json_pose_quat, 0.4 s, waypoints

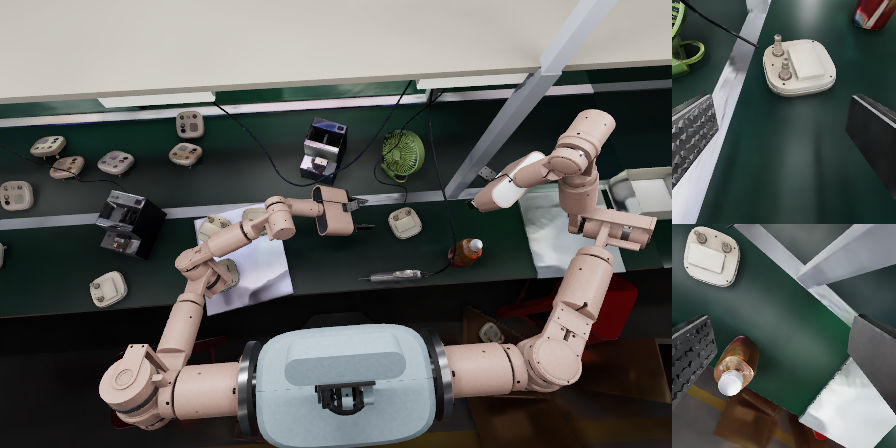R 417 -407 291, 26 1 -96, 60 -78 16, 82. L 453 -114 101, 9 -80 -59, -99 -12 1, 82. Camera 61 9 1125, 34 -2 -94, -7 -100 0
{"right": {"position": [0.417, -0.407, 0.291], "rotation": [0.039, 0.936, 0.327, 0.126], "gripper": 0.082}, "left": {"position": [0.453, -0.114, 0.101], "rotation": [0.304, 0.668, -0.590, 0.336], "gripper": 0.082}}

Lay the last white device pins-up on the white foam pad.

{"left": {"position": [0.452, -0.167, 0.094], "rotation": [0.297, 0.676, -0.574, 0.355]}}
